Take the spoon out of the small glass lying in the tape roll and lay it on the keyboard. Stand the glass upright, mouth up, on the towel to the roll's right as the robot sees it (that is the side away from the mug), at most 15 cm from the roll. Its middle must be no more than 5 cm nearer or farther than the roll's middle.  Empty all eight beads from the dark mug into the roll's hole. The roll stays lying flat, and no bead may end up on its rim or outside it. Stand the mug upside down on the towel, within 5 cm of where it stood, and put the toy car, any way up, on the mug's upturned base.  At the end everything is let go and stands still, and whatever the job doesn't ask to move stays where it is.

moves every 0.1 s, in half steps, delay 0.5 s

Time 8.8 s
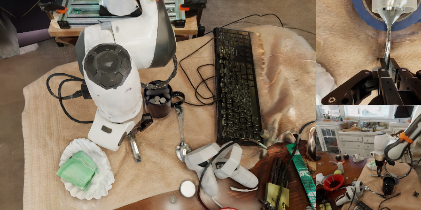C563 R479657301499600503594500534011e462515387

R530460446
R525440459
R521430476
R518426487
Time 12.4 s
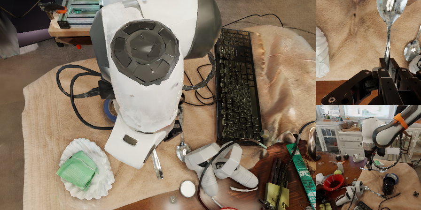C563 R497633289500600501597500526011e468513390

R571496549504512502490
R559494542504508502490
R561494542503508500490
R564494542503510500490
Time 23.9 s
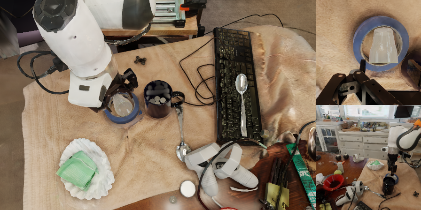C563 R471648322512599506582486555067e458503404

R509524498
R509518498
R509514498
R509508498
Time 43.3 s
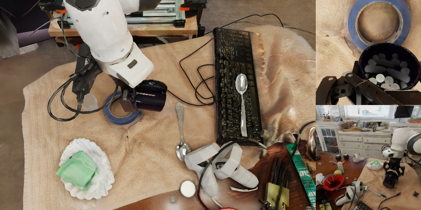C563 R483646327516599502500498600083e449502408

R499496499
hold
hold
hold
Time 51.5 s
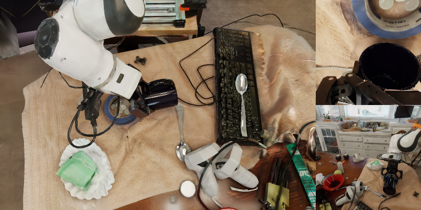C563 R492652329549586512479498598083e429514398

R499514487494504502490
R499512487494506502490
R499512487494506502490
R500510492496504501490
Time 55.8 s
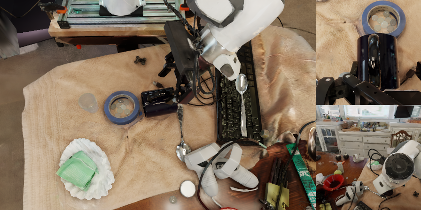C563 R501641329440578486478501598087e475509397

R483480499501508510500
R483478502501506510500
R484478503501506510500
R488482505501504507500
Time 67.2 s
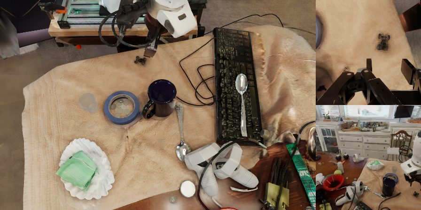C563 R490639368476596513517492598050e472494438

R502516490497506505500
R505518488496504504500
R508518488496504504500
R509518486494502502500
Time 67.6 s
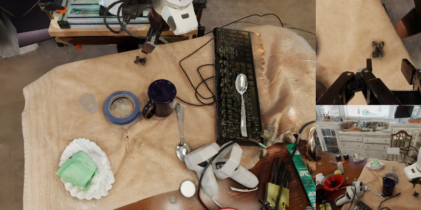C563 R489641372467594511525498597050e473494438

R514516485494502500500
R517512483493502498500
R518508481493502498500
R520504480493502498500
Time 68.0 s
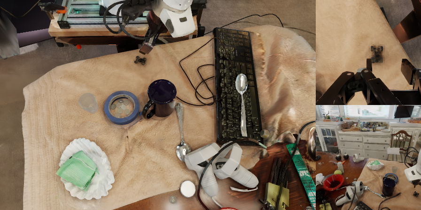C563 R486644373465593512527498596050e473494435

R520502480492502500500
R520502480492502500500
R517502483494500500500
R514500485
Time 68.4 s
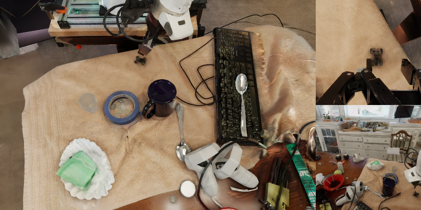C563 R486645373464592513527497596050e472495433

R509500489
R505500493
hold
hold
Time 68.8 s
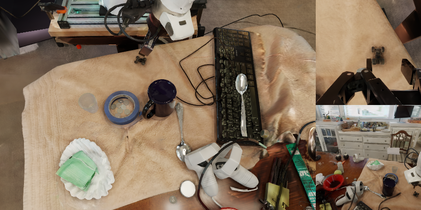C563 R487646372464593510527500596050e472495432

R498498504
R497498503
R497498503
R497498503
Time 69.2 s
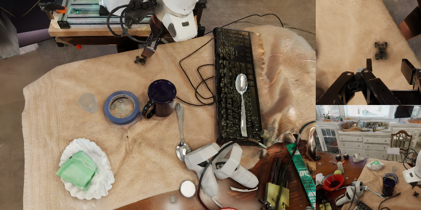C563 R488646370465593510528500596050e472495430

R497498503
R497498503
R497498503
R497498503
R491516505
R484534506500498500500
R480550510
R482560510502498496500
R488562511502500493500
R494556508502500493500
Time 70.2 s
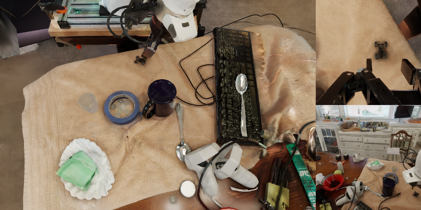C563 R488646370464593510527500596050e471495429

R497548505502502493500
R500540506502502493500
R501534501502502493500
R501530501502502493500
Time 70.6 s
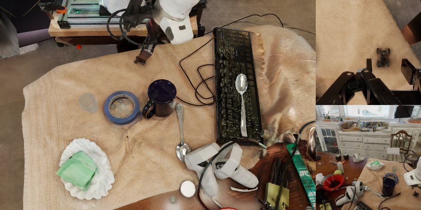C563 R484651371461592508524502597050e469496424

R501530499502500493500
R501530499499500493500
R503524497499502493500
R506520498500502494500
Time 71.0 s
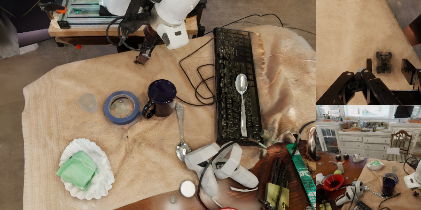C563 R483657373462592508524501597050e466498416

R507514499502502493500
R507510496500502494500
R507508496500502494500
R506508495500502494500
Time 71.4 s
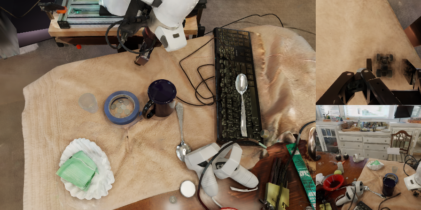C563 R482659373462592508523501597050e465499413

R506508495
R506506498
R504504499
hold
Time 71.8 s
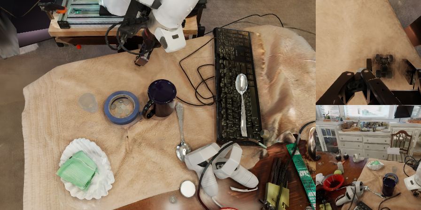C563 R482660373463592508523501597050e464499412

hold
hold
R500498500500500500460
R500498500500500500460
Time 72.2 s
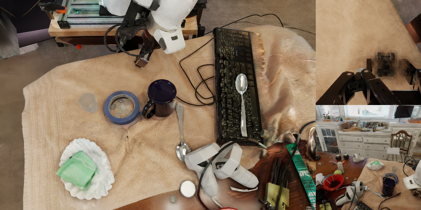C563 R483661373465593509524500597050e464500411

R500498500500500500460
R499498501500500500464
R499498501500500500474
R499498501500500500475
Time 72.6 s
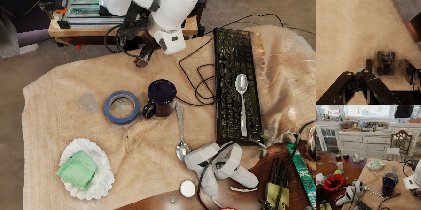C563 R483661373465593509524500597046e464500411

R499498501500500500475
hold
hold
hold
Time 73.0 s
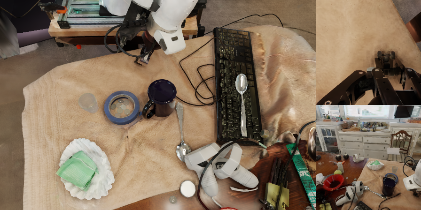C563 R483661373465593509524500597025e464500411

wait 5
R500474497
R502452496
R510416475499494501490
R512388457496488504490
R514372437495484507490
R516364424498482510490
R523388421500484508490
R529416421504486507490
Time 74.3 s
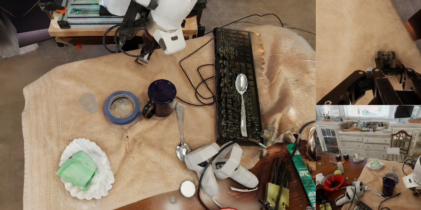C563 R485657371468594511525498597025e466498417

R533444425507488505490
R524472452510494505490
R526490445510494505490
R528502432510494505490
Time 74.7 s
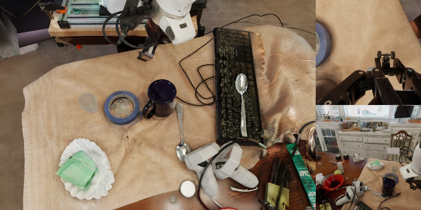C563 R488639360466594504517502598025e471495431

R533506417510492505490
R528510432508498503490
R525514432508500503490
R521518436508502503490
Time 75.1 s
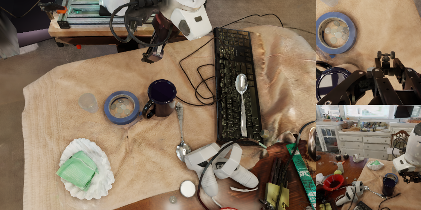C563 R492631350465594500512504599025e471495431

R518516439507500505490
R516516443505502503490
R511514450504502504490
R508514461504504504490
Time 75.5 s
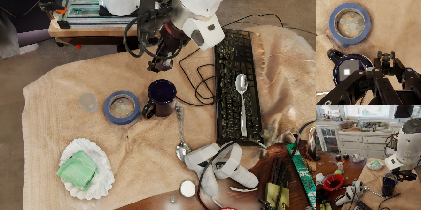C563 R497630340465594500506503600025e469497421

R504518472504504507490
R501522480504506507490
R499526484504506507490
R498528486502506506490
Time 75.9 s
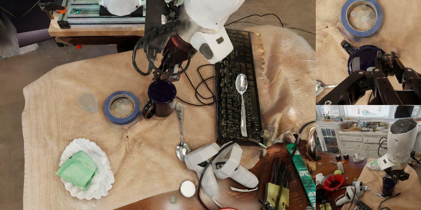C563 R500631333466594500503501600025e466499413

R495530486502504506490
R495528486501504507490
R496522487501504507490
R498518489500506506490
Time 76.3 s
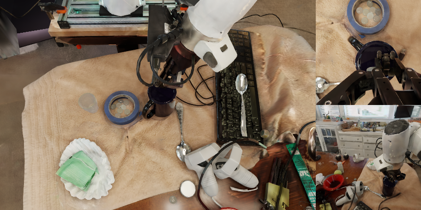C563 R501632331466594500503501600025e466501409

R496512490500506506490
R495510488500506506490
R494510490500506506490
R494510490500506506490
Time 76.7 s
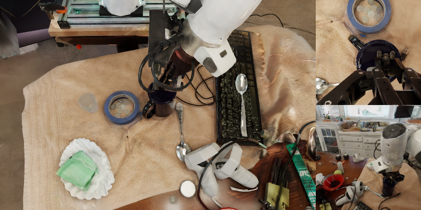C563 R501635331466594501502500600025e465502406

R495510491501504504490
R498508494
R500504497
hold
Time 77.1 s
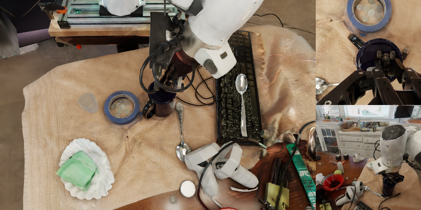C563 R501635330465594500503501600025e465503405

hold
R499496501
R499496501
R497496503
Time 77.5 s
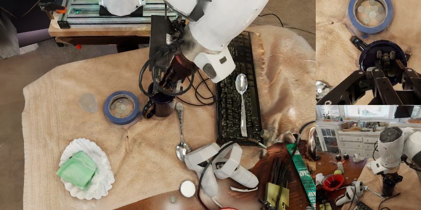C563 R501637329464593502505500600025e464504403

R497496503
R497496503
R497496503
R497496503
R497496503500500500525
R497496503500500500525
R497498503500500500525
R498500504500500500523
R504484504501500501514
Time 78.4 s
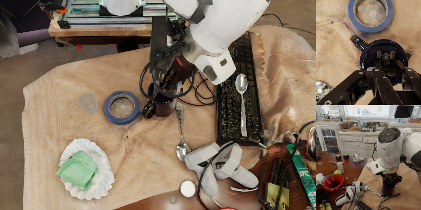C563 R501637329464593502505500600025e464504402

R512466505
R518432502
R524404503
R521386500
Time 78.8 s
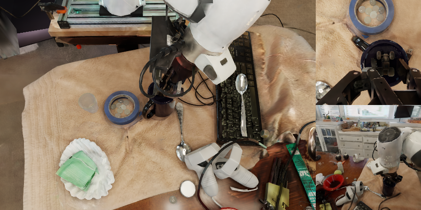C563 R501636329464593501505501600046e465504403

R514378501
R508398500
R504420502503498495500
R504454502505498493500
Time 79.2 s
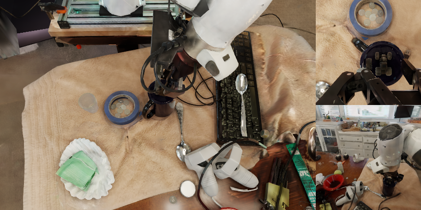C563 R502628329462592501506501600050e466501408

R504480502506498495500
R504496502506498495500
R506502500507500493500
R506504500507500493500
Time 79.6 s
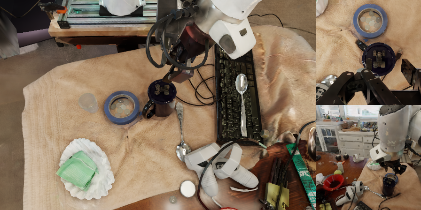C563 R503614329461592500506503600050e468498415

R507504502507500493500
R507502499506500495500
R509502498
R507500496
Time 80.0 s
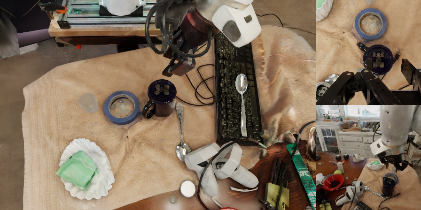C563 R502611329461592499505503600050e469497419

R506502498
R503502497
hold
hold
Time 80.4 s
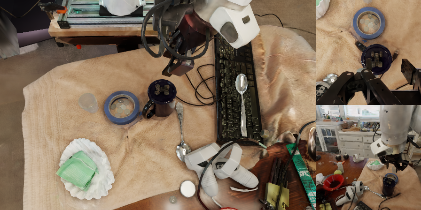C563 R503611329463593501505501600050e469497419

hold
hold
hold
hold
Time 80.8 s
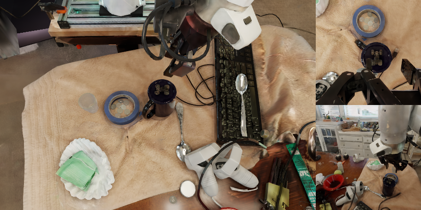C563 R503611329464593502505500600050e468497418

hold
hold
hold
hold
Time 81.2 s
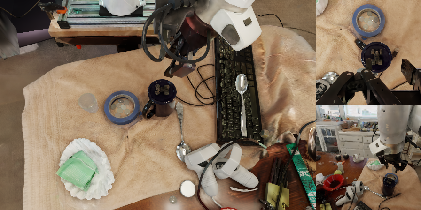C563 R503612329464593502505500600050e468498418

hold
hold
hold
hold
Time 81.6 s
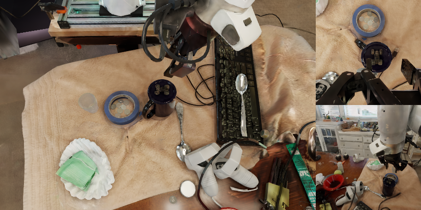C563 R503612329464593502505500600050e468498418

hold
hold
hold
hold
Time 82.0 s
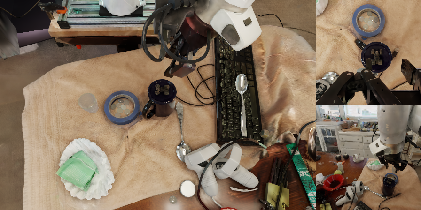C563 R503612329464593502505500600050e468498418

done
